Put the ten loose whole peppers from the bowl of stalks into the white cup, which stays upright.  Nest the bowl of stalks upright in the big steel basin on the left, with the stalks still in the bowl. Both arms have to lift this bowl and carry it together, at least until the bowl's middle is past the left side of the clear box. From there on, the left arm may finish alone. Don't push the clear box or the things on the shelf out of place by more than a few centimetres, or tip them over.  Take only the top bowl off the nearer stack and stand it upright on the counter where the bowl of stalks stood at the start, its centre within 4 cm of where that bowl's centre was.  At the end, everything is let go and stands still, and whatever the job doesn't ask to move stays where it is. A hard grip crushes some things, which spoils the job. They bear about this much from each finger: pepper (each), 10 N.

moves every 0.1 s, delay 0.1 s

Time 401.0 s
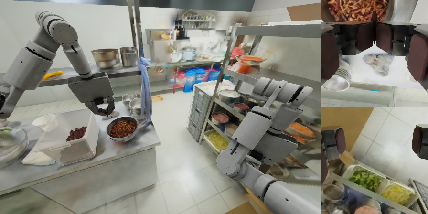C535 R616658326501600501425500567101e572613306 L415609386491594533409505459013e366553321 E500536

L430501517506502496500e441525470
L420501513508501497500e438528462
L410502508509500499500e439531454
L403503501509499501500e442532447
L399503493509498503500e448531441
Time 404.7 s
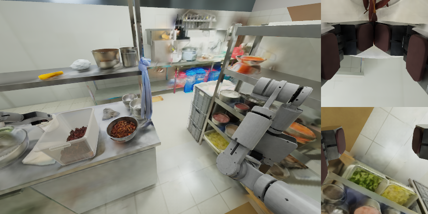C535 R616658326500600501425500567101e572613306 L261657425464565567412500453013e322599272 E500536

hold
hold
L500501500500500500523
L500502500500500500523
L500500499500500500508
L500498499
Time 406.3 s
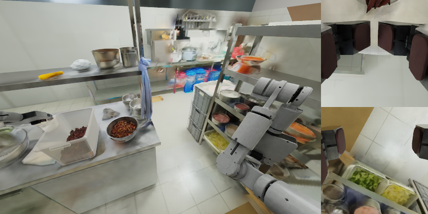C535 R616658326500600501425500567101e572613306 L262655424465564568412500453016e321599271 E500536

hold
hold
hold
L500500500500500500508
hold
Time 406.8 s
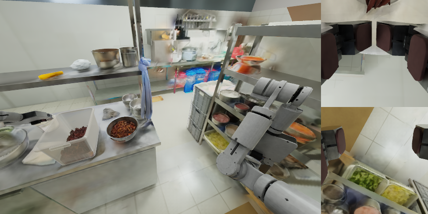C535 R616658326500600501425500567101e572613306 L262655424465564568412500453015e321599271 E500536

hold
hold
hold
hold
L500500500500500500508
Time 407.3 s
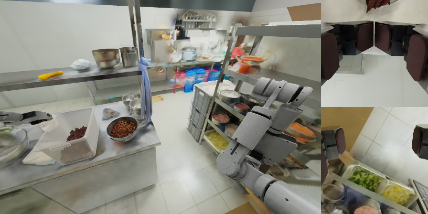C535 R616658326500600501425500567101e572613306 L262655424465564568412500453013e321599271 E500536

L503495500e499499500
L511484498500501499500e497495498
L521469496500502497500e494491495
L530455492501503496500e492487493
L537445485501504496500e490485490
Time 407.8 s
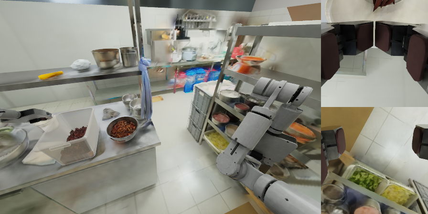C535 R616658326501600501425500567101e572613306 L268648421468566567411502455013e320596270 E500536

L540442474499504496506e490483488
L541442465498504497500e490483486
L540445456498503498500e490485483
L535454446497502499500e491488481
L530463441496502501500e492490481
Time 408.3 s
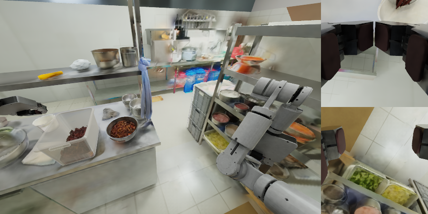C535 R616658326501600501425500567101e572613306 L290621403476571567408507460014e315589263 E500536

L523473440496501502500e493493482
L517480444496499502500e495495484
L511488451496499502500e496496487
L507492463497499502500e497498490
L503496477e499499494
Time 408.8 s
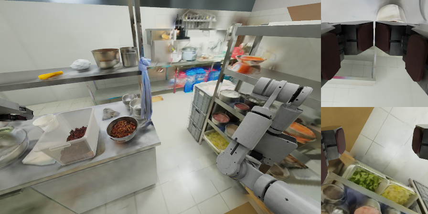C535 R616658326501600501425500566101e572613306 L300610375475575561408501460014e312585255 E500536

L501498492e500500498
hold
hold
hold
hold
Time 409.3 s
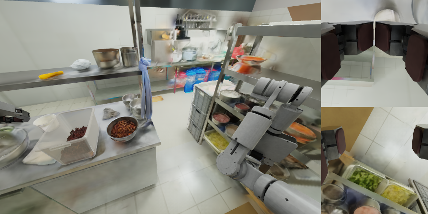C535 R616658326501600501425500567101e572613306 L301610371474576560408501460014e312585254 E500536

L506500504e501499506
L522501513499501497500e503496519
L546502524498502493500e507491535
L567501533497503491500e512486550
L585499536495504491500e519481561
L598497534494504491500e527475568
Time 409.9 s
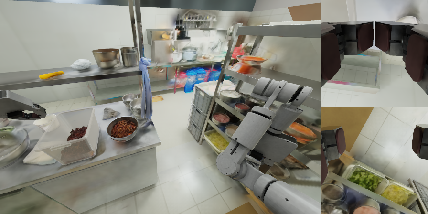C535 R616658326501600501425500567101e572613306 L323610381483580558408509461014e316581270 E500536

L606495528493504492500e536470570
L608493519491503494500e545465569
L606491509490502497500e553461566
L599490500491501501500e559460558
L589491492492500503500e561461549
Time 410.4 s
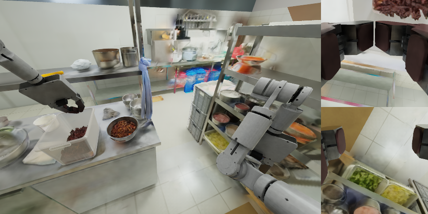C535 R616658326501600501425500567101e572613306 L376608391495589545409514462014e337565303 E500536

L576491487493498505500e561464539
L562492485495497506500e557468529
L549493485497498506500e549474520
L534495488498499505500e537482513
L520497493499499503500e523489507
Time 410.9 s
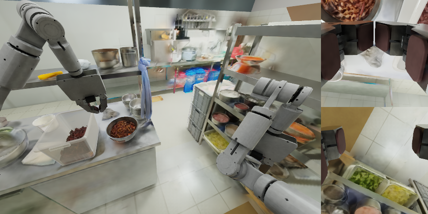C535 R616658326501600501425500567101e572613306 L410604384485592535410502457014e364549321 E500536

L508499497e509496503
hold
hold
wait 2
L502504502499501500500e501503501
L506516508496504499500e504513504
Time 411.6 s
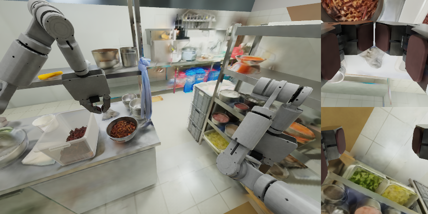C535 R616658326501600501425500567101e572613306 L413603383483592534410500456014e369548322 E500536

L511532513493508497500e507526507
L514548516490511496500e510537508
L513561516488513496500e512543508
L511570512487513497500e513546506
L507572507488512497500e514545503
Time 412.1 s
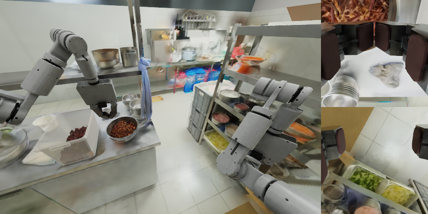C535 R616658326501600501425500567101e572613306 L418625390493597522403499474014e373562325 E500536

L504568502489510497500e511542501
L501557498491508498500e509533499
L501536496494505499500e506520499
L501514497497501499500e503508500
L501503499
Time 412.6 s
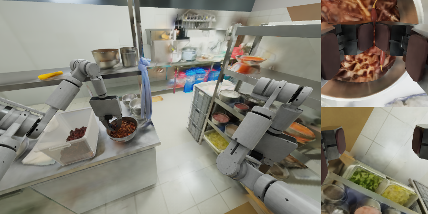C535 R616658326501600501425500567101e572613306 L419652391499600507401500489014e378579325 E500536

hold
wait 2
L500504498500500500514
L500507496500500500514
L500508495
L500505497
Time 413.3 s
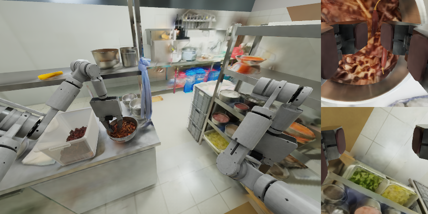C535 R616658326501600501425500567101e572613306 L420654390499600507401500489027e377580325 E500536

L500505498
L500506499
L500507499
L500506499
L500504499
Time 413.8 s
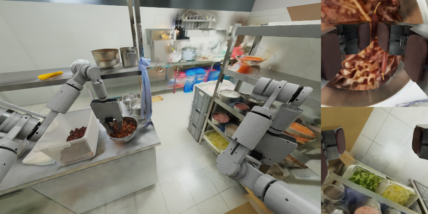C535 R616658326501600501425500567101e572613306 L420657389499600507401500489022e377582325 E500536

L500504500500500500506
L500505500
L500504500
L500504500500500500494
L500504500500500500494
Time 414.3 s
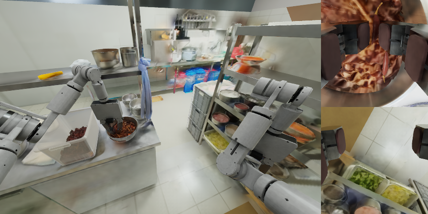C535 R616658326501600501425500567101e572613306 L420658389500600507401500489021e376583324 E500536

L499503500500500500505
L500502500500500500495
L500502499500500500494
L500503499
L500503500
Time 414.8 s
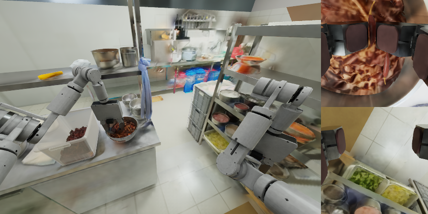C535 R616658326501600501425500567101e572613306 L421659389500600507401501489010e376584324 E500536

L500502500
L500503500
hold
hold
L499499499
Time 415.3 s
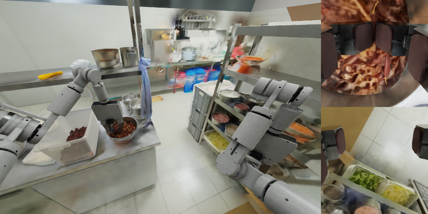C535 R616658326501600501425500567101e572613306 L421660389500600507401501490012e376585324 E500536

L500498500
L500497500
L500497500
L500498500500500500505
hold
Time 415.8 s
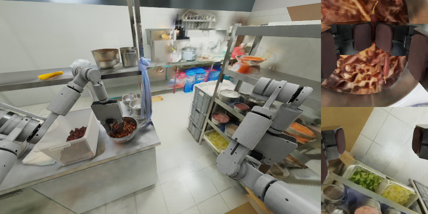C535 R616658326501600501425500567101e572613306 L421659389500600507401501489013e376584324 E500536

L500501499500500500505
L500501500
hold
hold
L500500500500500500505
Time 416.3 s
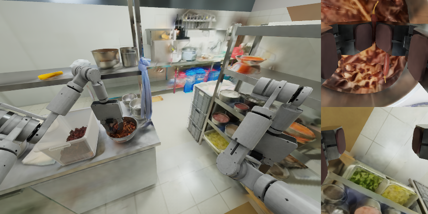C535 R616658326501600501425500567101e572613306 L421659389500600507401501489012e376584324 E500536

hold
L500500500500500500507
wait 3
L500498500
L500496500
L500493500
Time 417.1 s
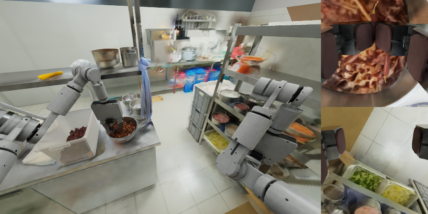C535 R616658326501600501425500567101e572613306 L420659389500600507401501489013e376584324 E500536

L500491500
L499490505
L499490509
L500489510
L500490509
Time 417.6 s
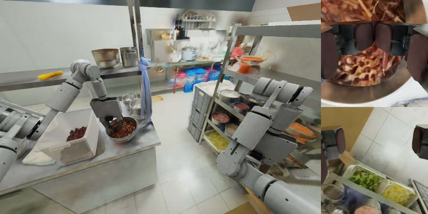C535 R616658326501600501425500567101e572613306 L420654391500600507401501489013e377581325 E500536

L500495505
L500498502
hold
hold
hold
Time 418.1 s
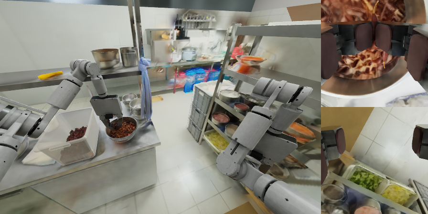C535 R616658326501600501425500567101e572613306 L420652393500600507401501489013e378577326 E500536

L500494500501499500500e499497500
L500479500503496501500e496489500
L499460499506493502500e492478500
L497445497509490502500e488469499
L494439492510488502500e485464498
L490440487510488503500e486462496
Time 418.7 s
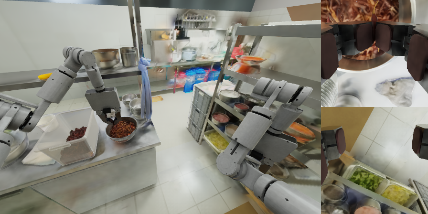C535 R616658326501600501425500567101e572613306 L419634392496599516403500476013e375568326 E500536

L487445484510488504500e487463494
L486454484509489503500e488467493
L487465486507491502500e490474494
L491479491504494502500e495484496
L496492497e499493499
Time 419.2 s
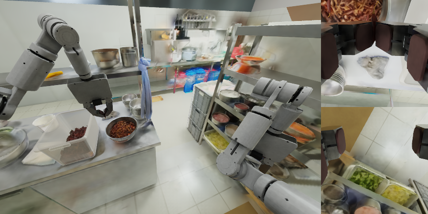C535 R616658326501600501425500567101e572613306 L413611384487595529410500457013e369553323 E500536

hold
hold
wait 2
L497500501501501499500e495502498
L486501506502501498500e484506495
L471501511502502497500e471512489
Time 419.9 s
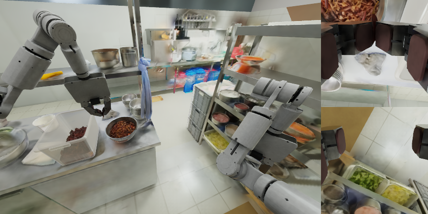C535 R616658326501600501425500567101e572613306 L411610384486594530410501456013e366552321 E500536

L456502514504503496500e458518482
L441502515506502495500e446524473
L426503514508501496500e440528463
L414503510509501498500e439532454
L403503502510500500500e440534445
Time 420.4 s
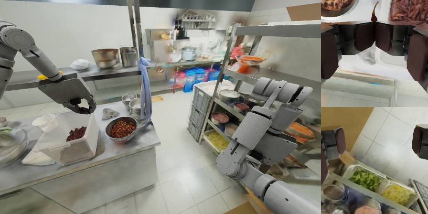C535 R616658326501600501425500567101e572613306 L383610391494591540408511462013e342563308 E500536

L396502493511499502500e444534436
L393502483510498505500e452533431
L394501474509496507500e461529430
L401500467507496509500e470525431
L412499463506496510500e478521436
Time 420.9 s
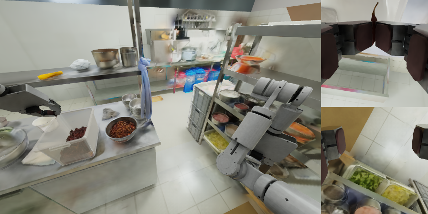C535 R616658326501600501425500567101e572613306 L330611385486582556407510464013e318578276 E500536

L428498465504496509500e485517445
L447499470502497507500e491511458
L469498481502498504500e496507475
L487499492e499504490
L497501498
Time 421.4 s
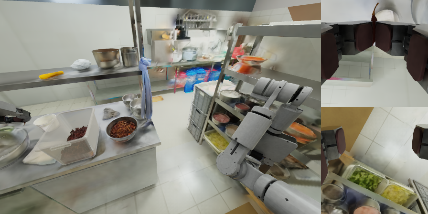C535 R616658326501600501425500567101e572613306 L301609371473576560409500459013e311585254 E500536

hold
hold
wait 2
L500501505e500500502
L498501517501501499500e501500505
L494503533503502498500e502501509
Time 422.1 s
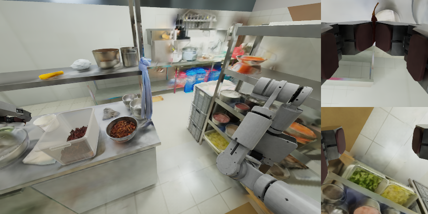C535 R616658326501600501425500567101e572613306 L301610372474575560408501460013e312585254 E500536

L490508547504502497500e504503512
L485517556504501497500e505505516
L478524561505500498500e506507518
L472533561505499499500e508510518
L465544557504498500500e509513519
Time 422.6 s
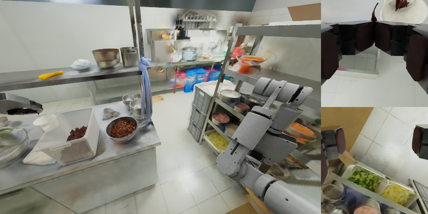C535 R616658326501600501425500567101e572613306 L292615401478570568408508462013e314588261 E500536

L460553550502497501500e511515520
L457560539501496502500e512516518
L458563529501495504500e511517514
L461562518500495505500e511517511
L467555509498497504500e510515510
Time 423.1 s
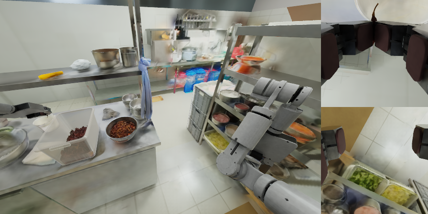C535 R616658326501600501425500567101e572613306 L270641423469565570410505456013e319595270 E500536

L475543503498498503500e508511508
L485525501e505507504
L495511500e502503501
L499503500
hold
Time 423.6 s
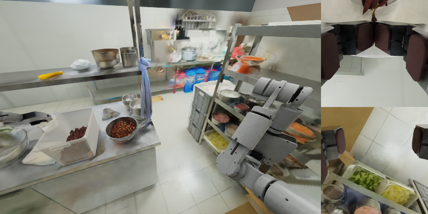C535 R616658326501600501425500567101e572613306 L260657424465565567411500453013e322599272 E500536

hold
hold
L500501500500499501523
L500502500500499501523
L501500500500500500507
L501498499
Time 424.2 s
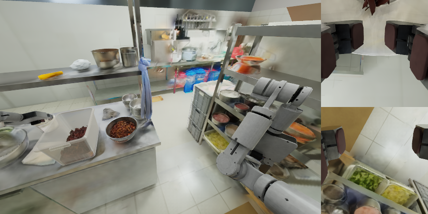C535 R616658326501600501425500567101e572613306 L260656425464564567412500453036e322599272 E500536

L500498499
L500499499500500500510
L500499498
L500499498
L501498497500500500485
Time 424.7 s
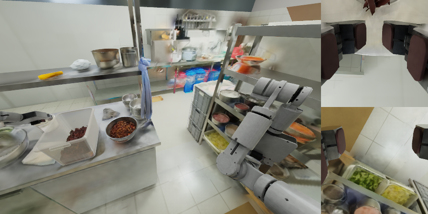C535 R616658326501600501425500567101e572613306 L260656424464565567412500453035e322599272 E500536

L501497496500500500480
L500498497500499500506
hold
hold
L500501500500500501507
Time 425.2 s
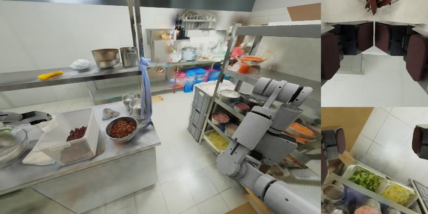C535 R616658326501600501425500567101e572613306 L261655423465565568412500453014e321599271 E500536

hold
hold
hold
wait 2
L503495500500500499500e499498500
L511484499500501498500e497495499
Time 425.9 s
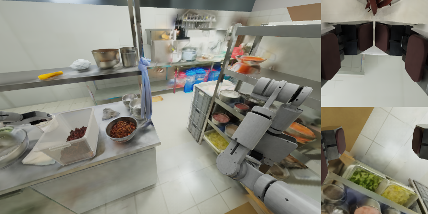C535 R616658326501600501425500567101e572613306 L262655423464565567412500453014e321599271 E500536

L521468497501502497500e494491495
L531454492501503496500e492488492
L537446484500504496500e491485490
L540442475500504496500e490483488
L541442465499504497500e489483485
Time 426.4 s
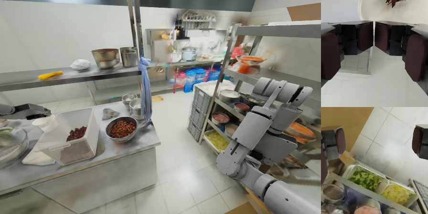C535 R616658326501600501425500567101e572613306 L277637417472568568410505457014e318594267 E500536

L539447455497504498500e490484484
L536454447496503500500e491487484
L530463442496501501500e492490482
L524472441496500502500e493493482
L517480443496499502500e495495483
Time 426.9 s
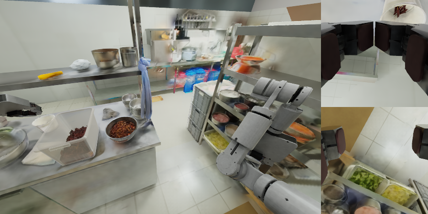C535 R616658326501600501425500567101e572613306 L296614391477573564408505461014e313587259 E500536

L511488451496499502500e496497486
L506492463497499502500e498499490
L503496478e499500493
L501498492e500501497
hold
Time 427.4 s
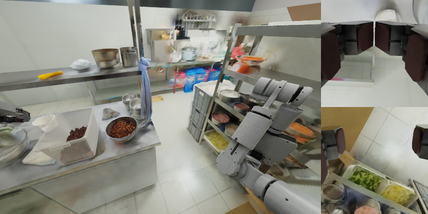C535 R616658326501600501425500567101e572613306 L301609371474576560408501460014e311585254 E500536

hold
hold
hold
L505501502e501499504
L517502510499501498500e502497514
L535503521498502495500e505493529
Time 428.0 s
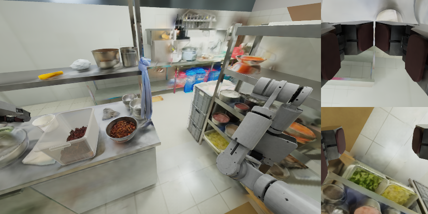C535 R616658326501600501425500566101e572613306 L303610372475576560408501460014e312585256 E500536

L553503529497502493500e509489541
L569503533496503491500e514486551
L581502533495504491500e521483558
L590501530493504492500e528479562
L595500525492503493500e535474564
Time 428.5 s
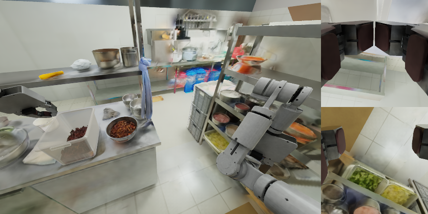C535 R616658326501600501425500567101e572613306 L335612386488583555408512462014e320578279 E500536

L598498518491502495500e542471563
L596498510491502497500e549470560
L592497503491501499500e554470554
L585497496491500501500e557469547
L576497490492499503500e557470539
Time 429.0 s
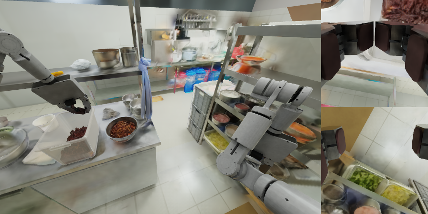C535 R616658326501600501425500567101e572613306 L384611392495591540409512461014e342564309 E500536

L565497487493498505500e555474531
L554497486495498505500e550478524
L543498487497499504500e541483516
L530499490498499504500e531488510
L517499494498499503500e520493506
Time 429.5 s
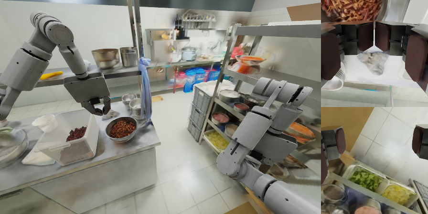C535 R616658326501600501425500567101e572613306 L412610386487594531410502457014e367552322 E500536

L507500497e508497502
hold
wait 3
L501501501e499502500
L503503505500503500500e501504501
L505507510499506500500e503507502
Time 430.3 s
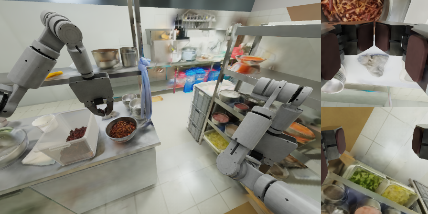C535 R616658326501600501425500567101e572613306 L415610385486595529410499457014e372551324 E500536

L507511514498508500500e506511503
L509514516497511500500e509514504
L510518518497513500500e510516505
L509522520497513501500e512518505
L507526520496514502500e514518505
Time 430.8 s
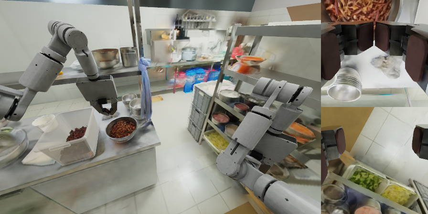C535 R616658326501600501425500567101e572613306 L419616393490596528403497475014e375557325 E500536

L506529519495515502500e514519504
L505532517495515502500e514521504
L503534515495515502500e513522503
L502536512495515502500e513521502
L500536509495514502500e512520501
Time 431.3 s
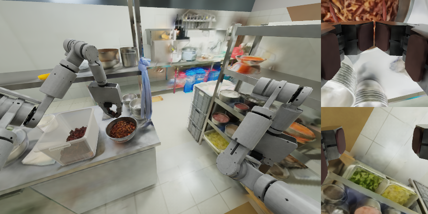C535 R616658326501600501425500567101e572613306 L421632403493597522400492505014e382567327 E500536

L499535506495513502500e512518501
L498531504495511502500e511515501
L499526502496509502500e509511500
L499520501497506501500e507509500
L499513500498504501500e504506500
